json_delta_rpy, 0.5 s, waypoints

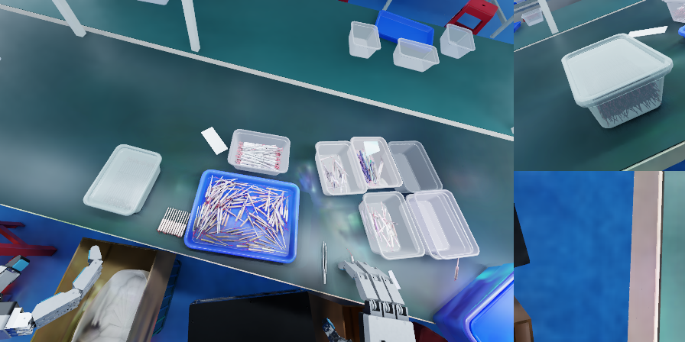R 221 -212 8, 10 10 -99, -68 74 0, 120, tips -102 -41 148, -148 -180 139, -126 -207 132, -90 -214 134. L 391 472 107, 94 -1 -35, -1 -100 1, 107, tips -104 45 145, -136 173 142, -106 187 141, -75 199 139. Camera 348 62 631, 41 -12 -90, -9 -99 10

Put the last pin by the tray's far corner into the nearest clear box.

{"right": {"position": {"x": -2.8, "y": 0.2, "z": 14.8}, "rotation": {"roll": 0.3, "pitch": -0.3, "yaw": -0.5}, "thumb": {"thumb_x": 0.0, "thumb_y": 0.4, "thumb_z": 0.1}, "index": {"index_x": -0.2, "index_y": -0.3, "index_z": -0.1}, "middle": {"middle_x": 3.4, "middle_y": 4.8, "middle_z": 2.3}, "ring": {"ring_x": -0.3, "ring_y": -0.4, "ring_z": -0.1}}, "left": {"position": {"x": -0.1, "y": -0.2, "z": -0.2}, "grip": 0.75, "thumb": {"thumb_x": 0.3, "thumb_y": 0.6, "thumb_z": -0.2}, "index": {"index_x": 0.2, "index_y": -0.3, "index_z": 0.1}, "middle": {"middle_x": 0.3, "middle_y": -0.5, "middle_z": 0.1}, "ring": {"ring_x": 0.2, "ring_y": -0.3, "ring_z": 0.0}}}
